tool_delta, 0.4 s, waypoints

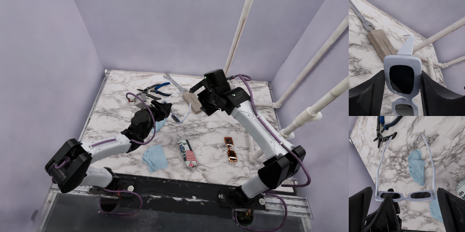R 116 640 508, -15 70 70, 58 64 -51, 89. L -29 701 513, 37 5 93, 65 -72 -22, 45. Camera 923, 1 84 54, 100 -2 0

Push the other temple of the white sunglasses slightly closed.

R496479500524508479490 L500500500500500500455
